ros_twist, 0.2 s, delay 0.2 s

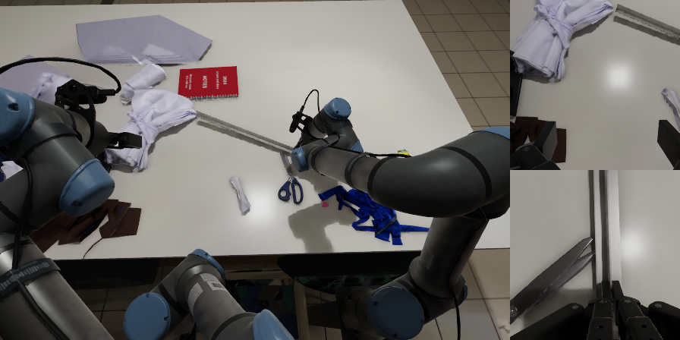R 603 -145 44, 16 29 -94, 90 -43 2, 4. L 376 364 415, 47 -2 -88, -1 -100 1, 88. Camera -4 41 949, 49 -1 -87, -3 -100 0

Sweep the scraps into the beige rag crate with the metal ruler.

right_twist: {linear: {x: 0.040, y: -0.043, z: -0.008}, angular: {x: 0.00, y: 0.01, z: -0.19}}
right_gripper: {position: 0.000}
left_twist: {linear: {x: 0.000, y: 0.000, z: 0.000}, angular: {x: 0.00, y: 0.00, z: 0.00}}
left_gripper: {position: 0.088}
